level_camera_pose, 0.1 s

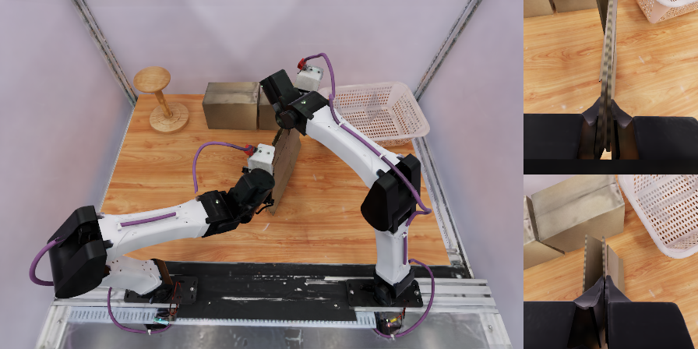R 93 625 575, 27 55 79, 92 9 -38, 2. L 7 684 384, 34 43 84, 94 -9 -34, 7. Camera 859, -1 86 51, 100 2 0
R523656394527555579592509462002 L502671346534543584594491466007

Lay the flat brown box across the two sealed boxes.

R524656393528555579592507462016 L502671346536542584593490466000
